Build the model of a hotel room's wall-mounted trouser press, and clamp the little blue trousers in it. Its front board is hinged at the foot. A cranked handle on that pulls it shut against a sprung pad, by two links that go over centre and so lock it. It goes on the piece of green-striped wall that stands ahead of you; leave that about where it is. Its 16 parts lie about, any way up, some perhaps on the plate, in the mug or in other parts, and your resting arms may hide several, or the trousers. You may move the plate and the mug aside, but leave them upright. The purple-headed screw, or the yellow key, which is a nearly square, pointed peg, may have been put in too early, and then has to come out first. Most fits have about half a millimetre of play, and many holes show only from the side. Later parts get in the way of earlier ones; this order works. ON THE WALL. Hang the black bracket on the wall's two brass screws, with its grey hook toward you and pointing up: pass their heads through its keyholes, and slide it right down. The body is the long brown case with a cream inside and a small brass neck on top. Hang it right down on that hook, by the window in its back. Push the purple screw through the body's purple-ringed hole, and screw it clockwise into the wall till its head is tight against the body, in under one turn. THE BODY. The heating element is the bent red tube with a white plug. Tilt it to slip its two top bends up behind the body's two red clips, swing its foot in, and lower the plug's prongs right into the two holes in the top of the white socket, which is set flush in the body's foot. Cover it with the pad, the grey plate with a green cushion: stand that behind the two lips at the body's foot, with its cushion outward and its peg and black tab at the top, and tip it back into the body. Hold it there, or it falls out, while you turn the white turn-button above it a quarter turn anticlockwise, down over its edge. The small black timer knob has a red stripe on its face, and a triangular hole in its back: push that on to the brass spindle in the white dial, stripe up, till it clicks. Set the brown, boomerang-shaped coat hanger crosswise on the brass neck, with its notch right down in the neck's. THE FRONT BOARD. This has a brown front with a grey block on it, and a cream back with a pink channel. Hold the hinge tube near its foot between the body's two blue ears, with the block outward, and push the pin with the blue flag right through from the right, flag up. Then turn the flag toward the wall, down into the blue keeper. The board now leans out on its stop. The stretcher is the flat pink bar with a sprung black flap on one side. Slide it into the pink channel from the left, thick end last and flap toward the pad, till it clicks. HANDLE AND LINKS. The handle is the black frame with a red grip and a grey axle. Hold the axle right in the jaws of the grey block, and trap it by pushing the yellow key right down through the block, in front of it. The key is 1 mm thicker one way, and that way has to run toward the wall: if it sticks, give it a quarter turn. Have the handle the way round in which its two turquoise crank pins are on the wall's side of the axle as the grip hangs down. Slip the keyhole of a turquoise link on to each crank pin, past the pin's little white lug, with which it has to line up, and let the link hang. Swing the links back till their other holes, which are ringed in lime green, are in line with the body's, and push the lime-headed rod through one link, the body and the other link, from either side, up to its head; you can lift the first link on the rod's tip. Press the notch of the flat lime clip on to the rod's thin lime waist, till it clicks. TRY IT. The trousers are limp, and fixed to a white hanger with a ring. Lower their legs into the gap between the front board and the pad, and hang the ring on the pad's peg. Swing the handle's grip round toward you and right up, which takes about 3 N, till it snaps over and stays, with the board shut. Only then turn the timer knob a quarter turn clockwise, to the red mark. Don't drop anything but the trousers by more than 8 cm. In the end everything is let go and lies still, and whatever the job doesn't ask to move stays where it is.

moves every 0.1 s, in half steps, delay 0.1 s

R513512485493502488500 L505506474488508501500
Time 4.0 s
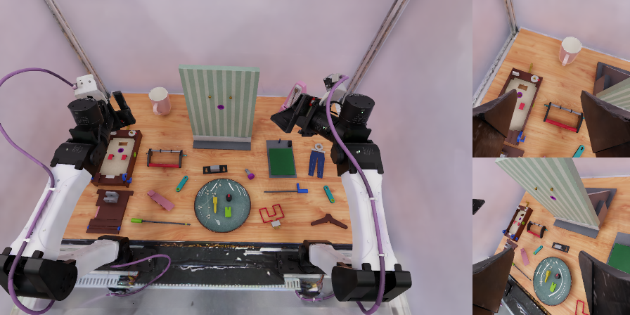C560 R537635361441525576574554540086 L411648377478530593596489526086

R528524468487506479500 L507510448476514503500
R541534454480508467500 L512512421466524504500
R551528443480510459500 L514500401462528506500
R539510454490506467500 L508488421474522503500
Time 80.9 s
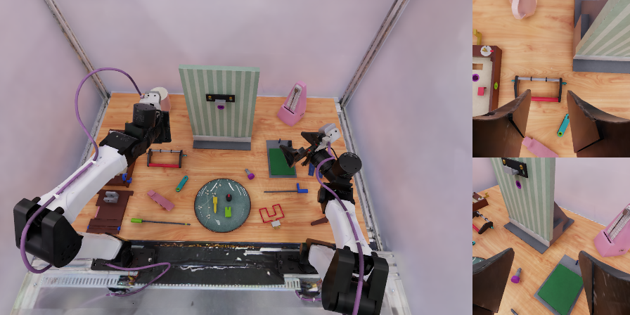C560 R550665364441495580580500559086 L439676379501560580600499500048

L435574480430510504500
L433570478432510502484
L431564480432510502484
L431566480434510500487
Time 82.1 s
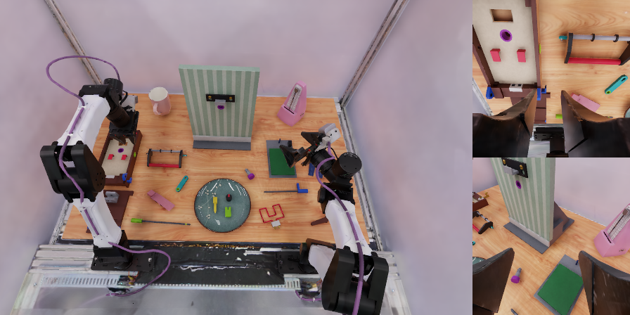C560 R550665364441495580580500559086 L406695379498598518600502498032

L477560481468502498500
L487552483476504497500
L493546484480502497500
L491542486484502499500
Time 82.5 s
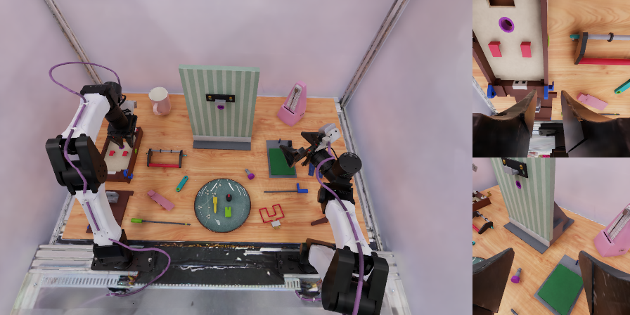C560 R550665364441495580580500559086 L403701379499600509600502497032

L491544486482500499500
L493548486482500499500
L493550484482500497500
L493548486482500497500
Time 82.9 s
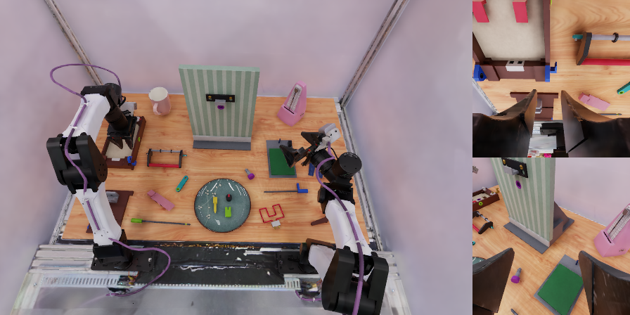C560 R550665364441495580580500559086 L402703379499600507600501496032

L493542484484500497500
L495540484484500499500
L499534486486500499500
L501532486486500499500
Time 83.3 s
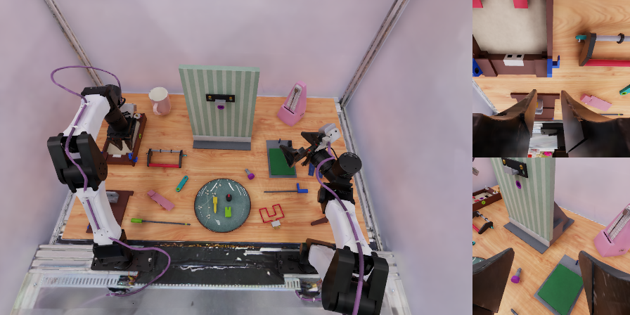C560 R550665364441495580580500559086 L401705378499600505600501496032

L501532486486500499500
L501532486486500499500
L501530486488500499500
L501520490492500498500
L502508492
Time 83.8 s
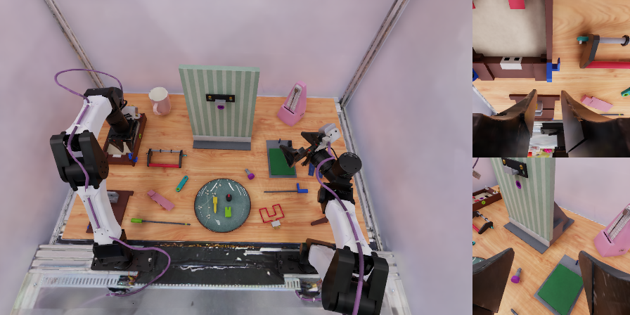C560 R550665364441495580580500559086 L401708378499600501600501496032

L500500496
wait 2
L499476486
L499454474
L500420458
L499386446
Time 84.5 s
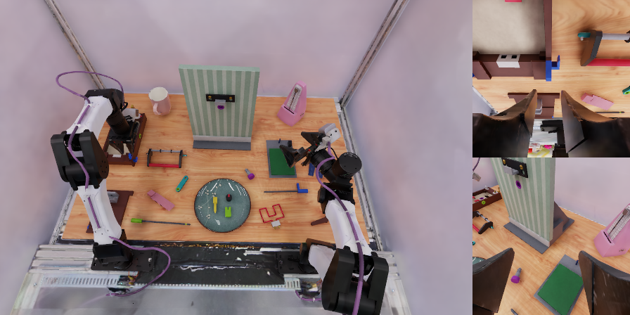C560 R550665364441495580580500559086 L401709376500600498600500496032

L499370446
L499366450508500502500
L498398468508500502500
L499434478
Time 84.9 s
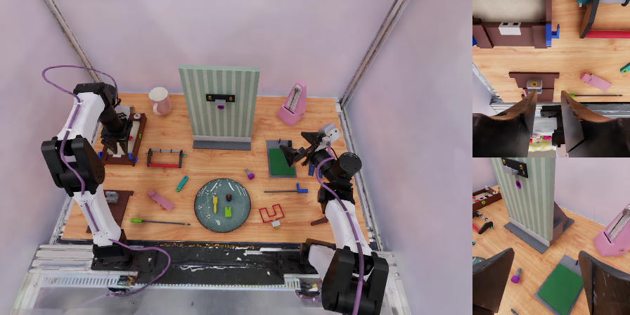C560 R550665364441495580580500559086 L401695369500600498600500496032

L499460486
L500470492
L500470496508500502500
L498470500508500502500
